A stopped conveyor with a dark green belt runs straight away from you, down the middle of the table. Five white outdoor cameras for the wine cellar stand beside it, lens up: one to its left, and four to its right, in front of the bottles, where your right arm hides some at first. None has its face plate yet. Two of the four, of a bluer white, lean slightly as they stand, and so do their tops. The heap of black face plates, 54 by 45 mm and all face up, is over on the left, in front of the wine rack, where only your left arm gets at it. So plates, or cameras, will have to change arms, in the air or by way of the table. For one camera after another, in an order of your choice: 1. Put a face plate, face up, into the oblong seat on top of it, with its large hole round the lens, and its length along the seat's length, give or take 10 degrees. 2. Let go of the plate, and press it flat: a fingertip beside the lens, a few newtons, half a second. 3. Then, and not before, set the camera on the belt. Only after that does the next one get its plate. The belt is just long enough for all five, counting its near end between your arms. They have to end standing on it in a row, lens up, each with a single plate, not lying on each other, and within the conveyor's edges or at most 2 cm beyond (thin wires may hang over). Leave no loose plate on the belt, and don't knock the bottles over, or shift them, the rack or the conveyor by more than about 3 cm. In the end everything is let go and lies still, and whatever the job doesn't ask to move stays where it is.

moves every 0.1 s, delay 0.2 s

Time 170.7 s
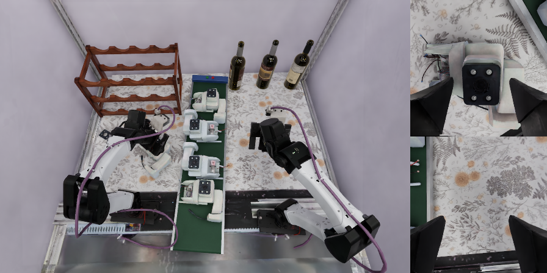C562 R555697353504566575600499495087 L445725361536583542576500436078

L500500500500500500460
L499500500500500501460
L499500500500500500460
L499500500500500500460
hold
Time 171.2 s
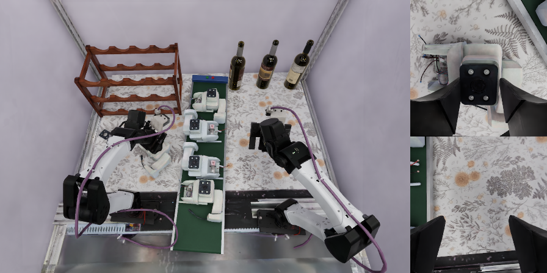C562 R555697353504566575600499495087 L445725361537583542576499435051

hold
L501482501502500500490
L502464502504500499490
L501443498503500499490
L500425497502500499490
L500414497
L499415493498500500490
L505418487496504500490
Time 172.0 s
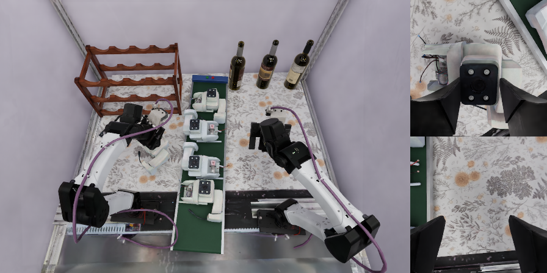C562 R555697353504566575600499495087 L445707362537581545576501435050

L511423485494508501490
L529434479495519501490
L543443473497528500490
L558462461498538499490
L565475453498544499490
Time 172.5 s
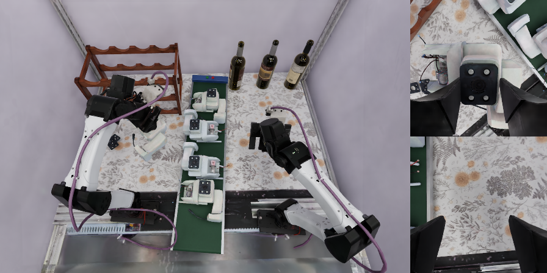C562 R555697353504566575600499495087 L452676360543580542566504425050

L564488444498547500490
L562493440499548499490
L554496436499548499490
L549495432499548499490
L542494428500548498490
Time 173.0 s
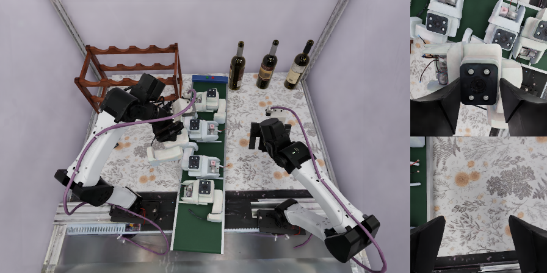C562 R555697353504566575600499495087 L475671343557581513518503402050

L537494425500548498490
L529496422499548497490
L523497421499548497490
L514504419499548496490
L507509417499548496490
